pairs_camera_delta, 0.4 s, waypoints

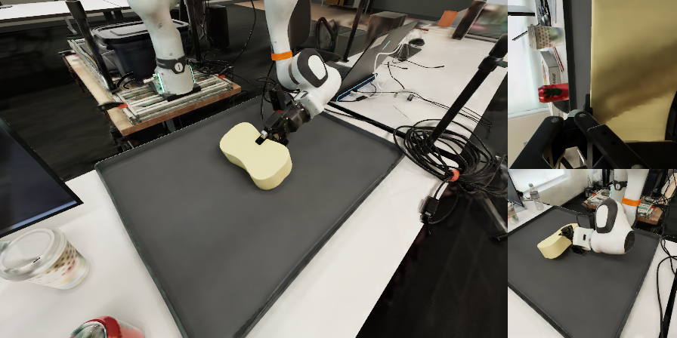R 23 -62 628, -70 69 -17, 27 48 84, 65. Camera 473, 1 -70 -72

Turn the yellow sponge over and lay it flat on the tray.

position x=+0 y=-1 z=+1 rotation rx=+0.0 ry=-0.1 rz=+0.1 grip=+17
